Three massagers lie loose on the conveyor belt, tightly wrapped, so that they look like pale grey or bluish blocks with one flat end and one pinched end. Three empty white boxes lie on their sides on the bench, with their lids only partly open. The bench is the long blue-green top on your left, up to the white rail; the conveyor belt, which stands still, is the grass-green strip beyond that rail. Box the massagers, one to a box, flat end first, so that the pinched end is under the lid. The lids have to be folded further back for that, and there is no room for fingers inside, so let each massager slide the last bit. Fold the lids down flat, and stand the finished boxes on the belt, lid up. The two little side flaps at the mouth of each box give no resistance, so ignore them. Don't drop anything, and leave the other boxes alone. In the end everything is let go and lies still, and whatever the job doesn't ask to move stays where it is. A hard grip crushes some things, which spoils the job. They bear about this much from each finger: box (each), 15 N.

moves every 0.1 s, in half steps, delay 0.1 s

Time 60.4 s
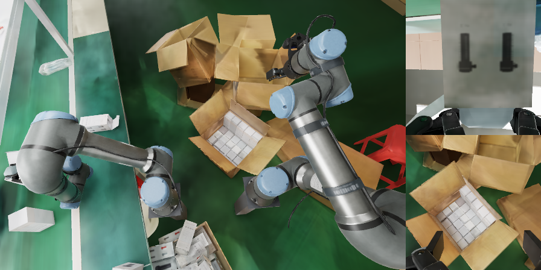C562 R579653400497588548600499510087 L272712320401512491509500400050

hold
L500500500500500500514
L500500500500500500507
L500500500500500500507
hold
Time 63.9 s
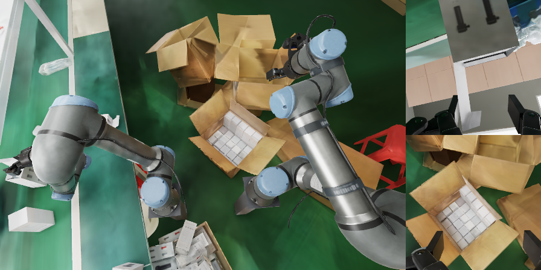C562 R579653400497588548600499510087 L278703322406531489504477403056

L507530424
L503536446
L501536475
L501530485
L501522496
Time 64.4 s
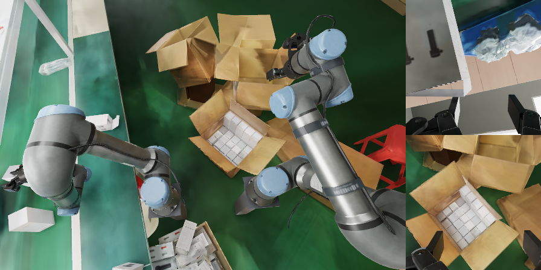C562 R579653400497588548600499510087 L279708309406531489504477403056

L501516498
L502508501
hold
hold
hold
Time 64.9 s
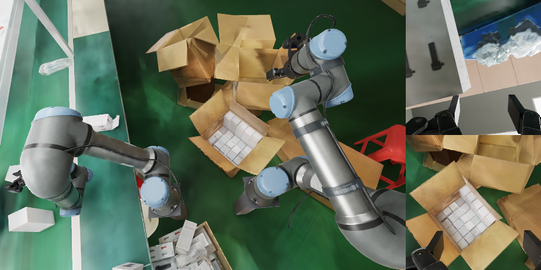C562 R579653400497588548600499510087 L280711308406531489504477403056

hold
L506488502500500500524
L511478504498502499524
L534472528479508492523
L553474552463514486510
L575494590434526477500
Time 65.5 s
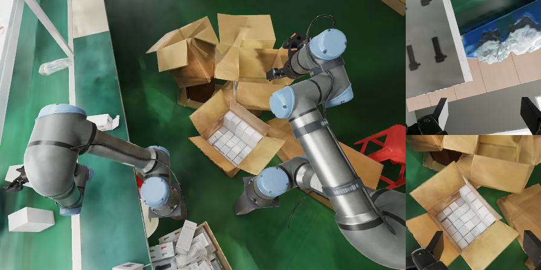C562 R579653400497588548600499510087 L283708311406533489500470405081

L583512608419534472500
L589530626406544467500
L589528626408546465500
L591530626410550466500
L591528626412552467500
